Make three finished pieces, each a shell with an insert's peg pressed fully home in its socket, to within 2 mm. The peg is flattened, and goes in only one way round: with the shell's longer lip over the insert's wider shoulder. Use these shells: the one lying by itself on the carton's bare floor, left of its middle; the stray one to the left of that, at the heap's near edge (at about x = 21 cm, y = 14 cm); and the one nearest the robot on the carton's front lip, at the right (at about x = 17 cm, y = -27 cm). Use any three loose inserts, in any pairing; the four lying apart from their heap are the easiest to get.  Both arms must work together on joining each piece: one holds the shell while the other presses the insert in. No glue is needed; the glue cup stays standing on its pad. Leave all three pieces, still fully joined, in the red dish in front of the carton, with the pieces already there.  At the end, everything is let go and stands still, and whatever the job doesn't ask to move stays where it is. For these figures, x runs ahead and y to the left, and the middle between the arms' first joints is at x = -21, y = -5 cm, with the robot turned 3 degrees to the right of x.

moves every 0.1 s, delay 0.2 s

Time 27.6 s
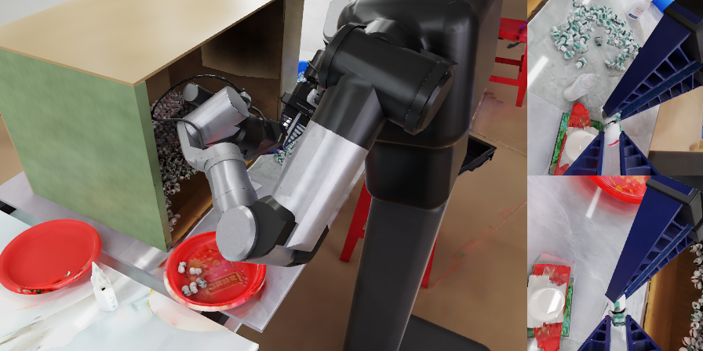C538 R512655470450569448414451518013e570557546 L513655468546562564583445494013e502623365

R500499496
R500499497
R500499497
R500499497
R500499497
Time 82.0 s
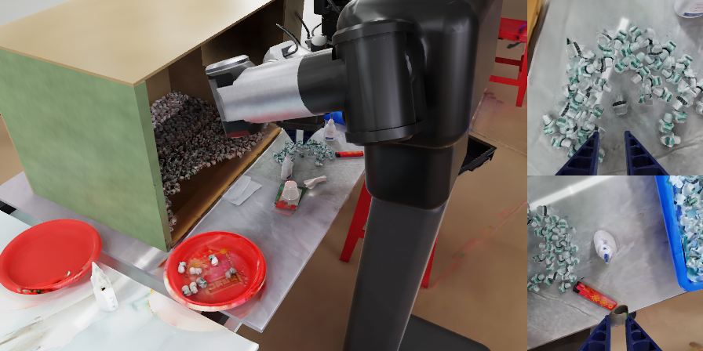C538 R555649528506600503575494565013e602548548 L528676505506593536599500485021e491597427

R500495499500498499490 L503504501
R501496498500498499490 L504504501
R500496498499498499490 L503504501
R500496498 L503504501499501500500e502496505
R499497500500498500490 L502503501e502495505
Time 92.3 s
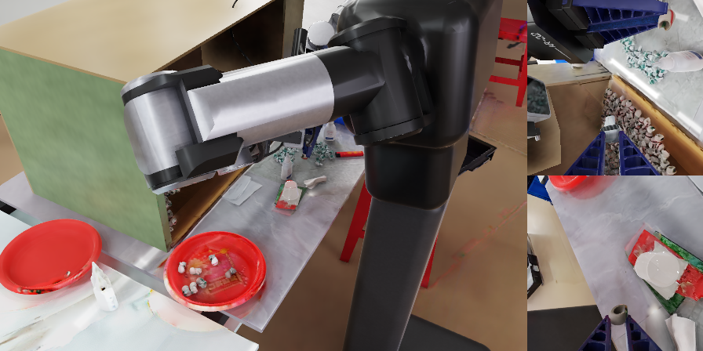C538 R527663471481565426464565567013e584577549 L506647472534551579484586451012e474574361

R490501493499495503490 L496500491502505508490
R489500493499496503490 L496502491501504507490
R488499492499495504490 L496502491501505507490
R488499492499495504490 L496502491501505508490
R489499493499496503490 L494502491501504508490
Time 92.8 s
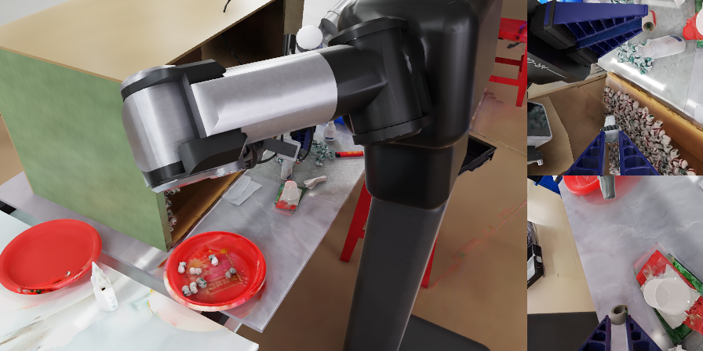C538 R522663466484561423453564561013e578580548 L504648468533554577468584455012e475571358

R491499495499497502490 L496501493501503506490
R491498496499497502490 L498502494500503505490
R491498496499497502490 L499503493500503505490
R491498496499498502490 L498502493500503505490
R492498496500498502490 L499502494500503504490
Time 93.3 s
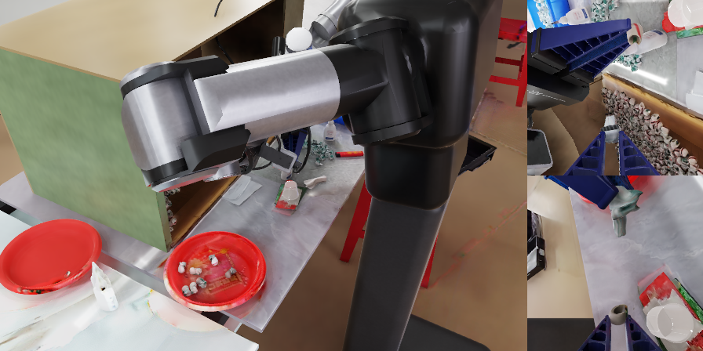C538 R517662463487559421446563556013e573583546 L502649464532557576456580459012e476569357

R493498497500498501490 L499502495501503504490
R493498497500498501490 L498502495501503504490
R494499498500498501490 L497502495500502504490
R494499498499498501490 L497502496500501504490
R496500499 L498500497
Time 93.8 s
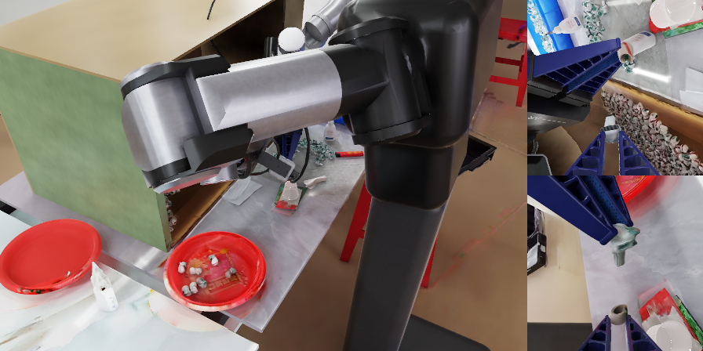C538 R514661461489559420442562553013e569584544 L502651461532558575449577462012e476569355

R497500500 L501501498500501502490
R498499500 L501502499
R497498499500500501490 L502502499500502502490
R496498499 L502503499
R497499499 L502502499500501502490
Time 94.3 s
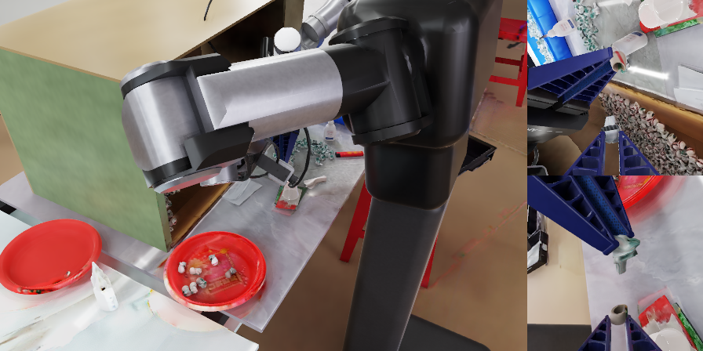C538 R513661460490558419441562552013e568585543 L502652460531559574446575462012e476568355

R497499500 L501503499
R496499500500499500490 L503502499500501502490
R496498500e494496499 L502502499
R496498500 L503502499500502502490
R498500501 L502502499
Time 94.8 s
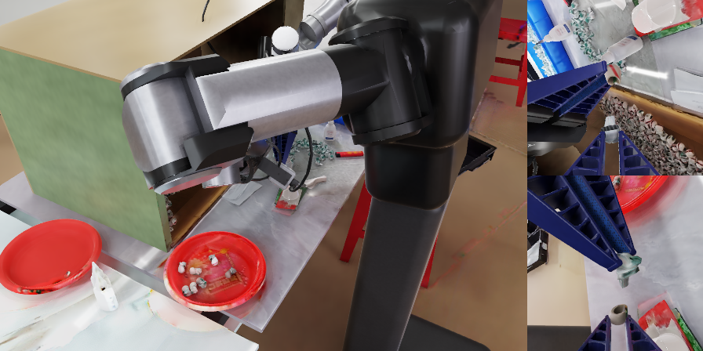C538 R511660459491558419440562551013e567585543 L503653460530560574444574463012e476569355

R498500500 L502502500500502502490
R497500500 L502502500
R497500500 L502502500501501502490
hold
hold
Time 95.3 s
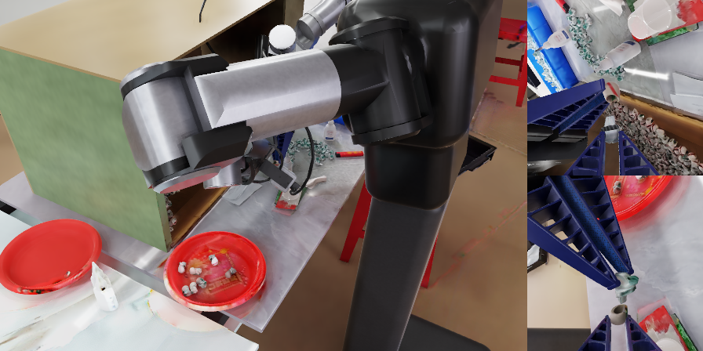C538 R510659459490558419440561551013e565584543 L504655459531561573440572465012e476569356

hold
hold
L501501500
L503502500
L503503499
L502502499
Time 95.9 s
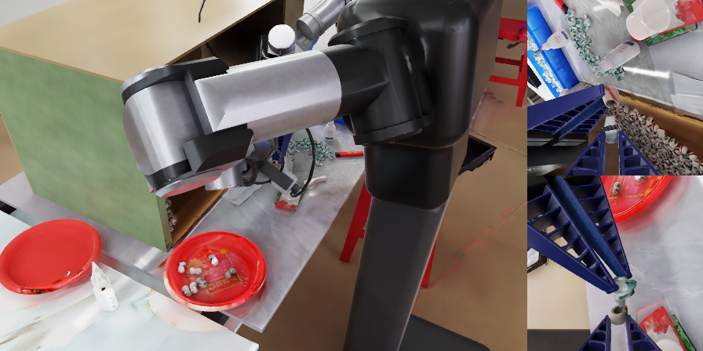C538 R510659460490558419440562551013e565584542 L504655459530561573440572465012e476570355

L501502500
hold
hold
hold
hold
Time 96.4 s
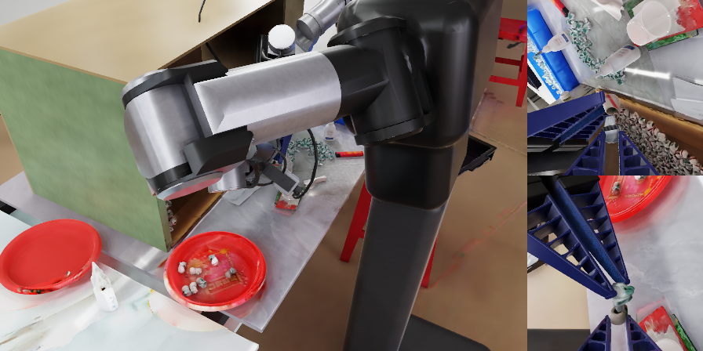C538 R510659460490558419440562551013e565584542 L505656459531561573440572465012e476571355

L501501498501501500490
L502501497501501501490
L501501497
L500499499
hold
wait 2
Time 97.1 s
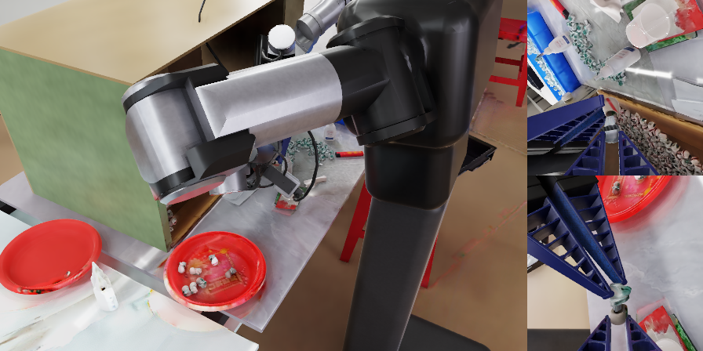C538 R510659460490558419440562551013e565584542 L506656458531560574439572466012e477572354

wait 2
L500501499
L501501499
L502502499
L503502500
L504502501
L505502502
L506503502
L507503501
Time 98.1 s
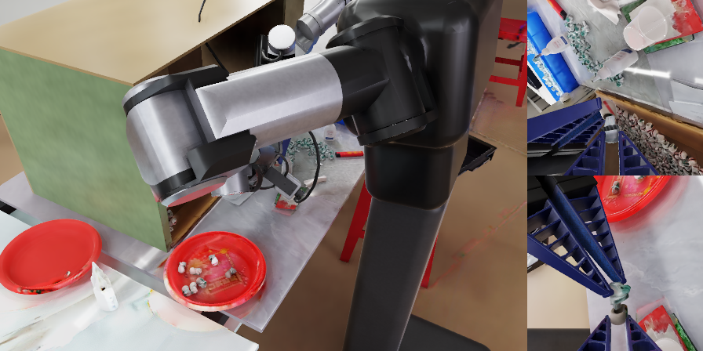C538 R510660460491558419440562551013e565584542 L506657458530561574439572466012e477572354

R499498499 L507503501
R499498498 L508504501
R498497498 L508503501
R497496497 L507502500
R497496497 L506501500
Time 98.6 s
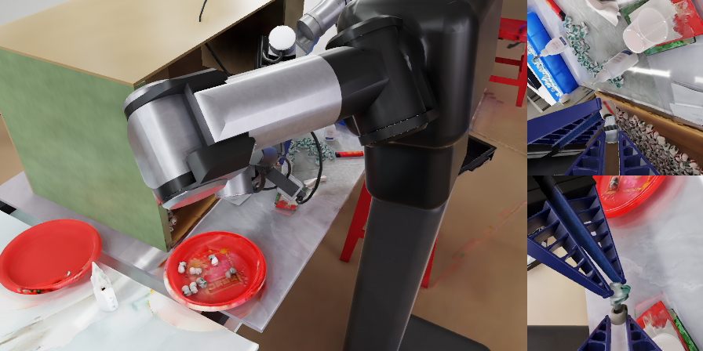C538 R511660460491559420441562552013e565584543 L507658459529561574439571466012e477573354

R497496497 L506501500
R497496497 L506501500
R497496497 L506501500
R497496497 L506501500
R497496497 L506501500
R497496497 L506501500
R497496497 L506501500
R497496497 L506501500
R497496497 L506501500
R497496497 L506501500
R497496497 L503499499
R497496497 L500496498
R497496497 L498495498
R497498499 L497495499
L497497500
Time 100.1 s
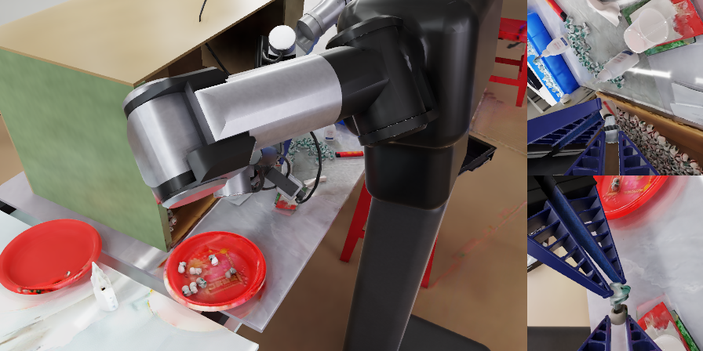C538 R510659459490558419441562551013e565584542 L507657458531560574439572466012e477573354

R501502501 L497499500
R502502501
R502502501
R502501501
hold
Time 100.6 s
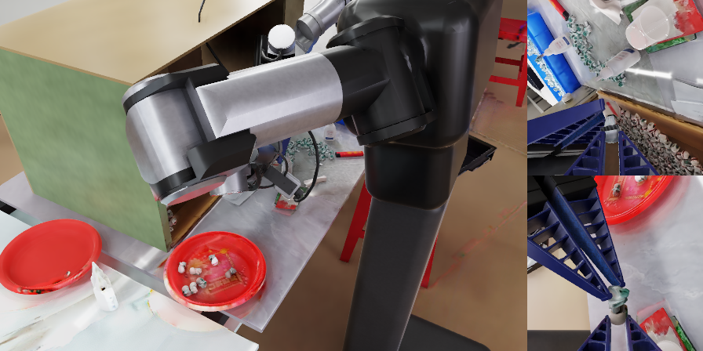C538 R510659459490558419440562551013e565584542 L506656458531560574439572466012e477572354

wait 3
L501500500
hold
L502501500
L503501500
L503501501
L504501501
L504501501
L504501501
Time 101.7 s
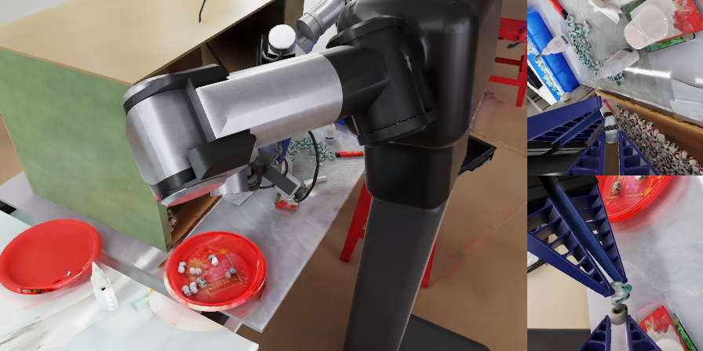C538 R510659460490558419440562551013e565583543 L506656458530561574439572466012e477572354

L503500501
L503500501
L503500501
L503500500
L503500500
L502500500
L502500500
L502500500
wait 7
L501498500
L500497500
L500497499
L501497500
L502498500
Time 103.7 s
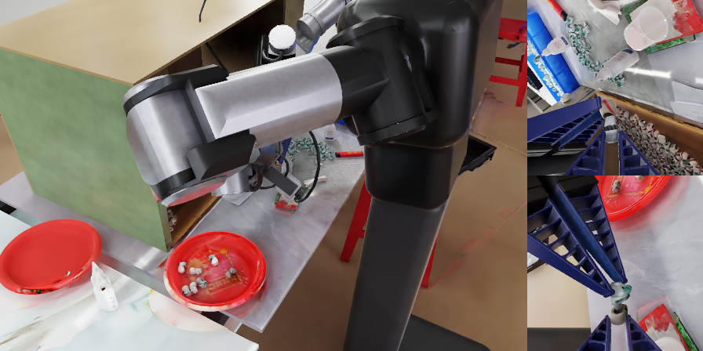C538 R510659460490558419440562551013e565584543 L506656458530561573439572466012e477572354

L502498500
L502499500
L503499501
L503500501
L503500501
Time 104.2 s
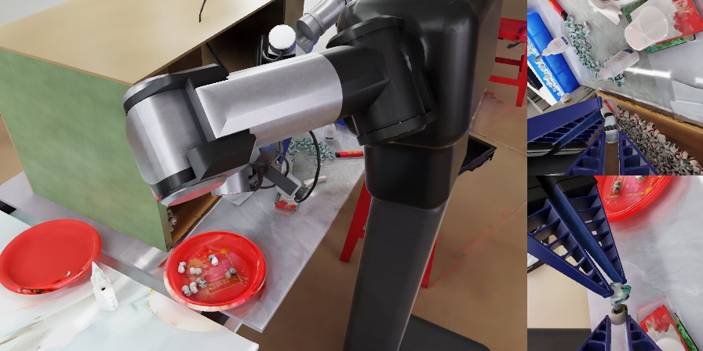C538 R510659459490558419440562551013e565584543 L506656458530561574439572466012e477572354

L503500500
L503500500
L503500500
L503500500
L503500500
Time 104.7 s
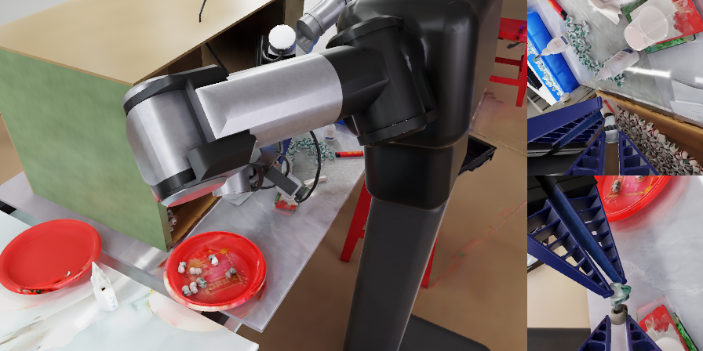C538 R510659460491558419440562551013e565584542 L506656458530561574439571466012e477572354

L503500500
L503500500
L503500500
L503500500
L503500500
L503500500
L503500500
L503500500
L501498500
L499497499
L499496499
L496498499
R501502501 L497499499
R501502502 L497499499
R501502502 L498499500
R501502502 L499500500
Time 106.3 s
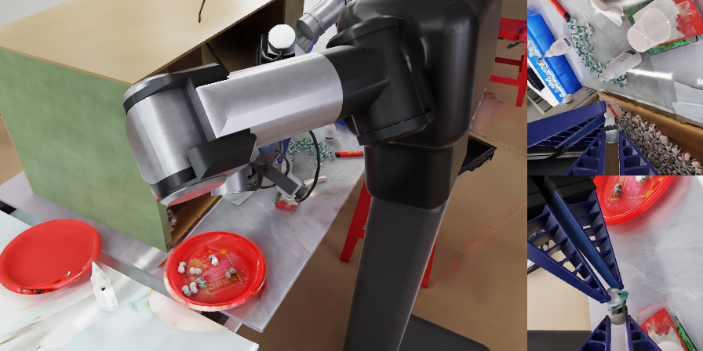C538 R510659459490558419440562551013e565584542 L507656458531560573439572466012e477572354

R501502501 L500501500
R501501501 L501501501
L500501501
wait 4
L498502500
L498502501
L498501501
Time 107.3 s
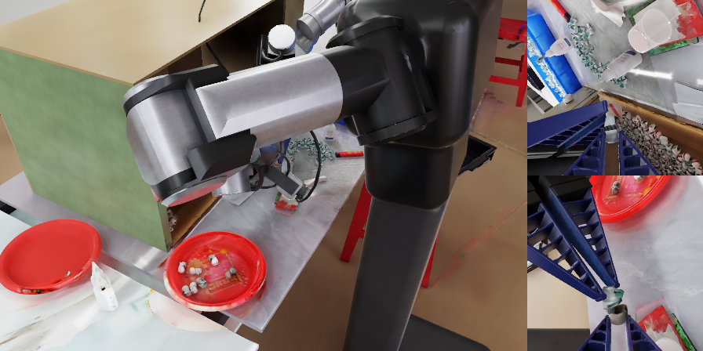C538 R510659460490558419440562551013e565584542 L507656458531560574439572466012e477572354

L499501501
hold
hold
L500501501
L501501501
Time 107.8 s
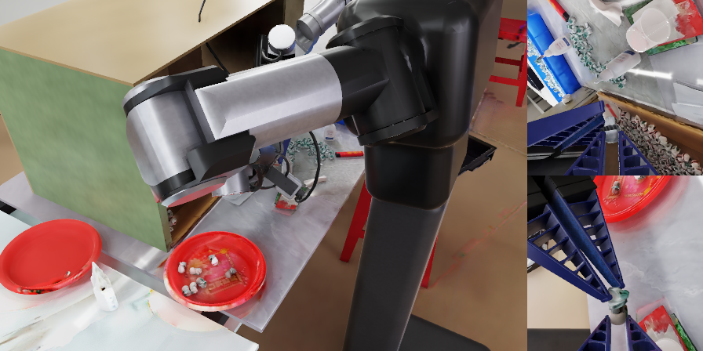C538 R510659460490558419440562551013e565584542 L507657458531560574439572466012e477573354

L501502500
L501501500
hold
hold
hold
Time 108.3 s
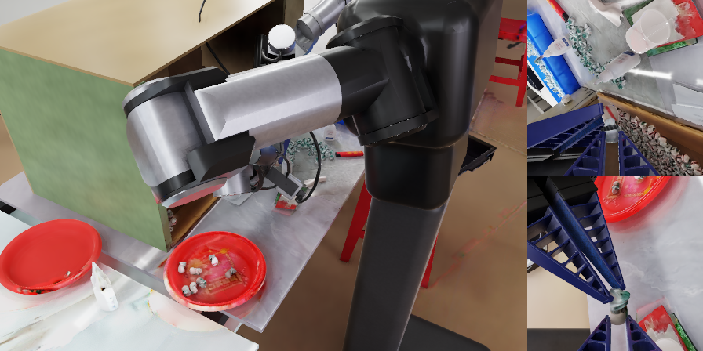C538 R510659460490558419440562551013e565584542 L507657459531560574439572466012e477573355

L502501500
L503502501
L504503501
L505503500
L505502500
R499498498 L505502500
L503502500
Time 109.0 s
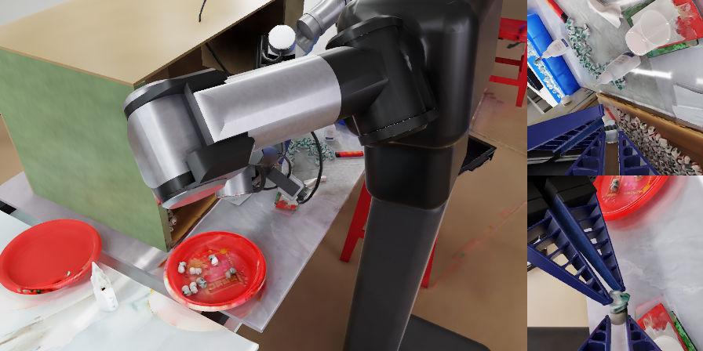C538 R510659460490558419440562551013e565584542 L508658459530560574439572466012e477574355

L503501500
L502501500
L502501500
L502501500
L502501499
L502501499
R499499499 L502500500
R499499499 L502500500
R499499499 L502501499
L502501499
L502501500
L502500500
R500499499500500501514
R500500499500500501514 L501500499
R501500499500499500511
R502504503
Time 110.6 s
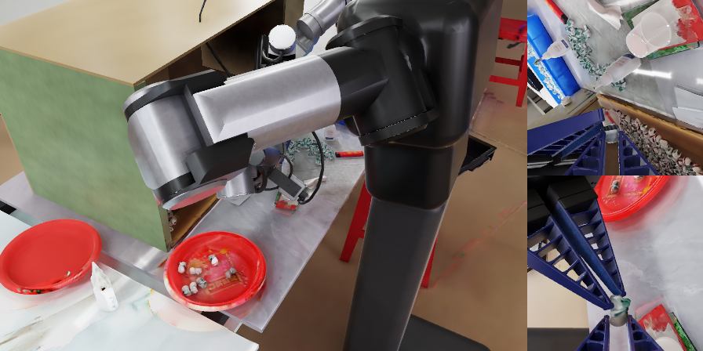C538 R510658459490557419440561551024e565583543 L509658459531560574439572467012e477574355

R503503505 L496496496499499500490
R504502506 L492493493499498499490
R505502507 L491491493500497498490
R506502505 L492492494500498498490
R505501505501501500500 L495494491500497497490
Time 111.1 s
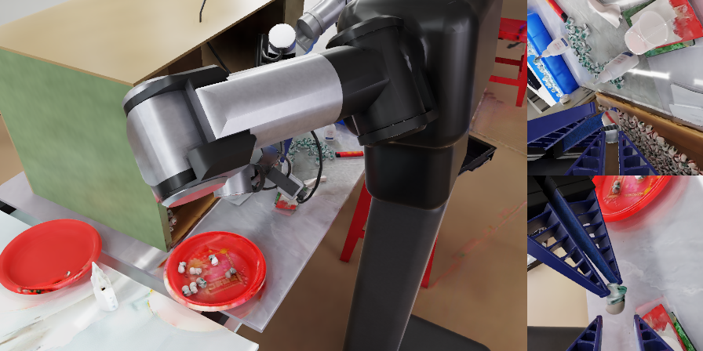C538 R511659461491558419439561551026e566583543 L506656457530561574441572465012e478572353

R505500504501502499500 L495495488500496496490
R506501505502502499500 L497496485499496495490
R506502505503501499500 L496495486499496496490
R505502506503501499500 L497495487499496496490
R504501506502502499500 L497496486500496496490
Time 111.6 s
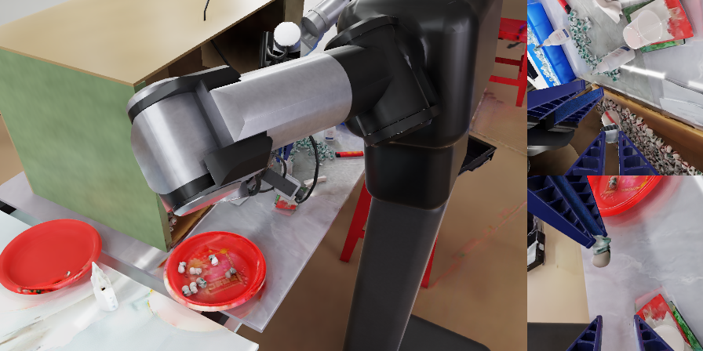C538 R513659463489560421441560554026e568581544 L504654451529559575448576460012e481569347

R503501504 L498497491500497497490
R505501504502501500494 L498499491499497497490
R507501505503501500494 L498498489498496496490
R508500506503502499500 L497499485497495495490
R508499506503502499500 L498498485498496494490
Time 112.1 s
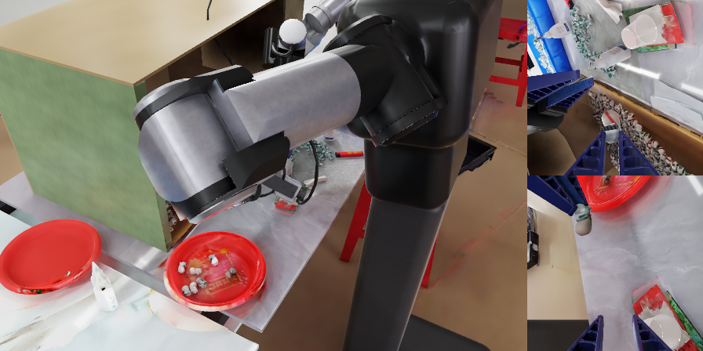C538 R515659465487563423443559558021e570578546 L502652446528559576455578456012e485567342

R508499507503501499500 L498498485498496494490
R506500505 L496500489498497497490
R507499503 L496500489497496497490
R509497503 L497500487496495495490
R510496503 L497500485496495494490
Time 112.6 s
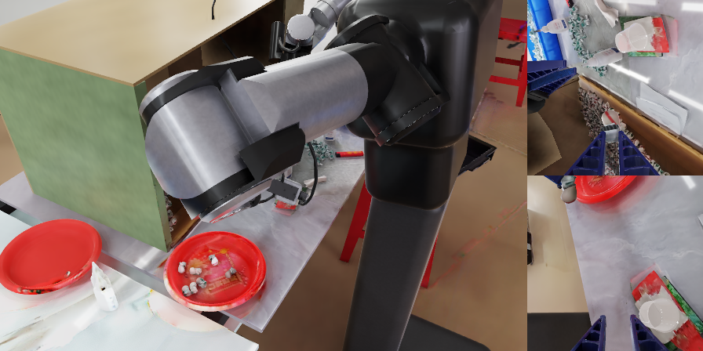C538 R518658467486565425445558561021e573575547 L501652439528560575465579450012e488562338

R510496503499499500500 L497500486496496494490
R509497503 L496501487496496496490
R508497502498499500500 L496501487496496496490
R508495501497498501500 L497502486495496495490
R508495501497498501500 L495502486494496495490
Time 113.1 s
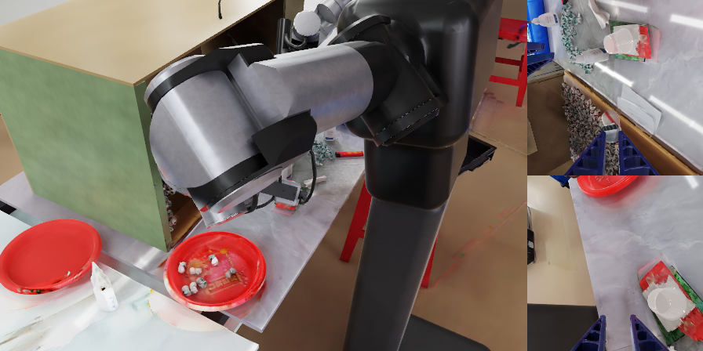C538 R522655468487564424444558559021e577573549 L500652433528562573477578442012e490558337

R508495501497497500500 L494502486494496495490
R506497500 L496501491497498497490
R504498502499499500500 L496503491496497497490
R505497501498499500500 L495504488493496496490
R506496501498498500500 L493504486492496496490
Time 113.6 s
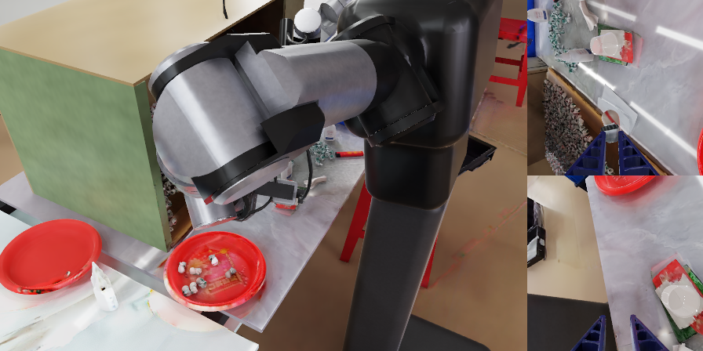C538 R524653468489560421441560554021e580574549 L498654427529566569488574434012e492555336

R506497501498498500500 L493503488494496496490
R503499502 L493504488494496496490
R502501501 L493506487492495496490
R500501501 L492506487491495496490
L494504490493497497490
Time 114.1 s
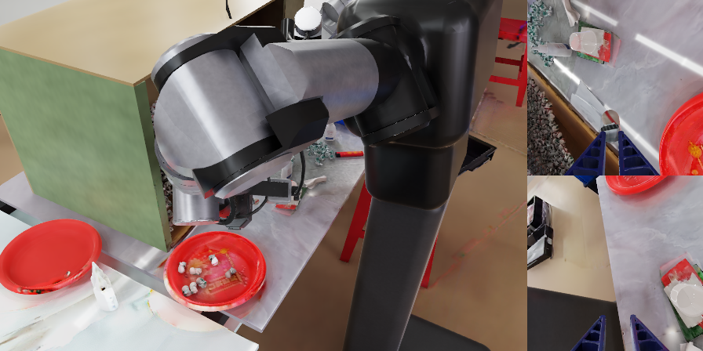C538 R526651468490558419440561551021e581574549 L495656420529573562499565424012e492553336

L493505491493497497490
L493508490492496496490
L492509490491496496490
L494506493493497497490
L494507495494497498490
